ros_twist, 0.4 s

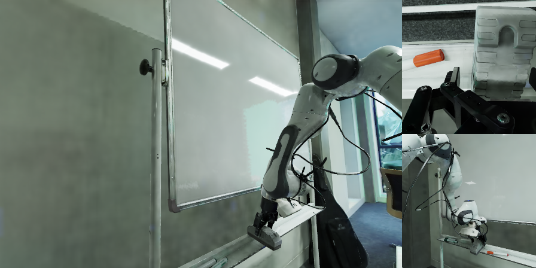R 571 -138 51, 30 -3 -95, 10 100 -1, 88. Camera 127 676 394, 70 -71 10, -71 -71 -2

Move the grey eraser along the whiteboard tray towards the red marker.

twist: {linear: {x: -0.043, y: 0.004, z: 0.149}, angular: {x: 0.00, y: 0.00, z: 0.00}}
gripper: {position: 0.087}
